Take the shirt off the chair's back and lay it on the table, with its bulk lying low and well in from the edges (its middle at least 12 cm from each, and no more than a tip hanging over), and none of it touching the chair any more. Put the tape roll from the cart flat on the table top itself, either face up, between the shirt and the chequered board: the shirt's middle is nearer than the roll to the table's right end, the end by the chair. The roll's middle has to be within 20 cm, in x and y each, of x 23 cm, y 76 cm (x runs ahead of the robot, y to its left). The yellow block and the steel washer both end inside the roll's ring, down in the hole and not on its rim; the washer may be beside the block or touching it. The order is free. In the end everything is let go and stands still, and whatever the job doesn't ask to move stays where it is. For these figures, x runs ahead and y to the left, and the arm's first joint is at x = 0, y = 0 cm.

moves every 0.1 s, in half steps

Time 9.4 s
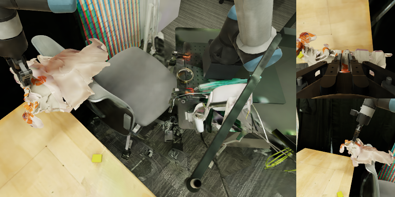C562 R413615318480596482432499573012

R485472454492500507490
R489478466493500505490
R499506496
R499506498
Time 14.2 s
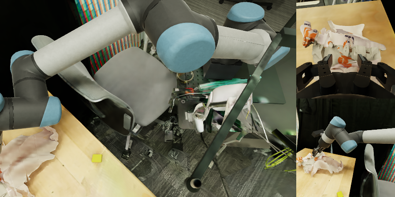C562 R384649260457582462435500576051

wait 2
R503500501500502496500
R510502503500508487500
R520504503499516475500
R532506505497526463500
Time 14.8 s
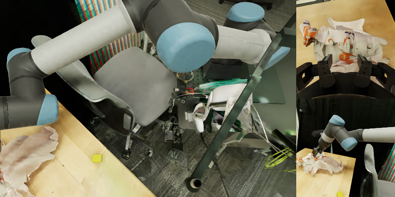C562 R386649261463586465440507580051

R541504508498534454500
R548504510501538451500
R554500512504538454500
R554500512503534458500
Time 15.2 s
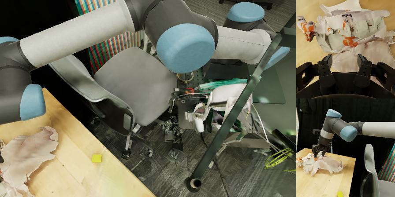C562 R394649263482594471464521591051

R547502510504528466500
R530498506502518478500
R513500501503508490500
R506508498
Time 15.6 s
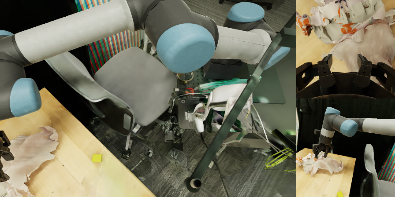C562 R399648264492596474476523594051

R501506497
R502510499
R502510499
R502510499
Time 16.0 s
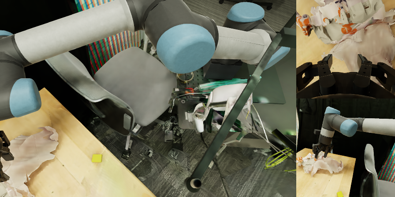C562 R399648264492596474476523594051

R502508499
R502506499
R502504499
hold
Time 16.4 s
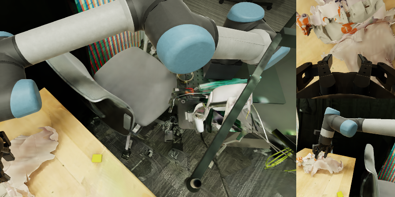C562 R400648264492596475477523594051

hold
R507508502500500496500
R527524505503502486500
R555544509507504472500
R585560515512504459500
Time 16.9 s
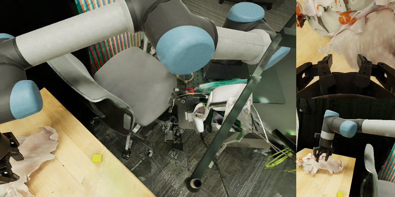C562 R406653265502597477480523595051

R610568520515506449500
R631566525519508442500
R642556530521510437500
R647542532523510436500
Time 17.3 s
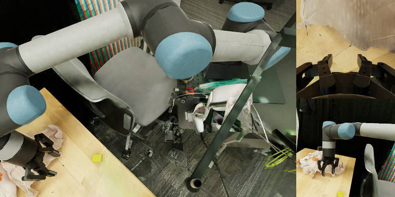C562 R430665270537592488493515599051

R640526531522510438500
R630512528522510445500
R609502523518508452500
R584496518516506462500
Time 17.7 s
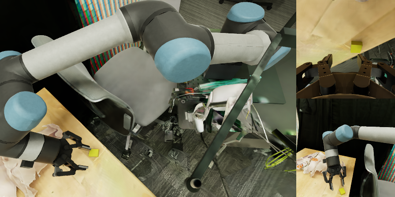C562 R452667275565576497501503600051

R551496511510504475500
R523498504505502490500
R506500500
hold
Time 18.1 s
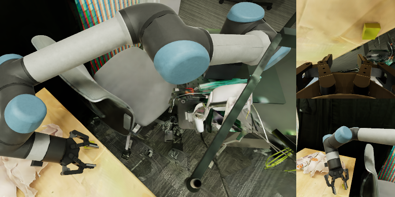C562 R457667276571570498503500600051

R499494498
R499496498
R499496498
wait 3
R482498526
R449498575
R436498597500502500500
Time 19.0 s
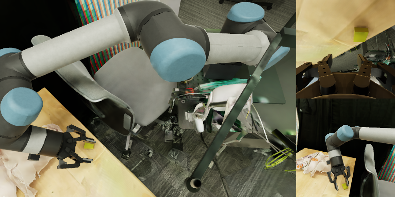C562 R452666283571571498503500600051

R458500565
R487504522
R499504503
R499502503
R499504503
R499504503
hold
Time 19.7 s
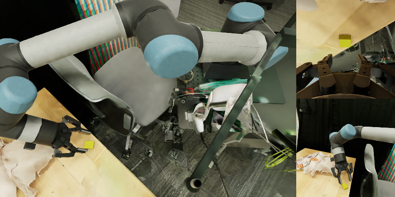C562 R448666289571571497504500600051

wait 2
R501512502
R500520500
R500522500500498500500
R500520500
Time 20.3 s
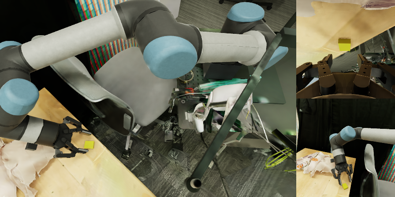C562 R448669289571571498503500600051

R500520500
R499520498
R501516497
R501514497
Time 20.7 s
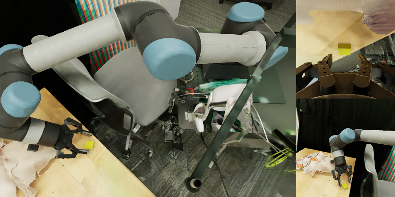C562 R448672289571571498503500600051

R502514499
R502514499
R502512499
R499512498
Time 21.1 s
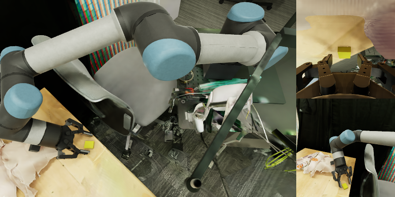C562 R448674289571571498503500600051

R501510497
R501508497
R502504499500498500460
R499502498500500500460
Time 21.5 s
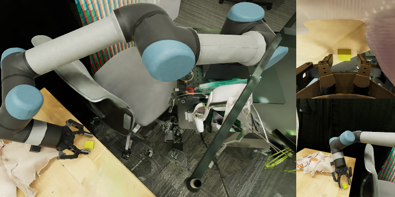C562 R448675289571570498503500600042

R501500497500500500460
R501500497500500500466
R502500499500500500476
R500500500500500500476
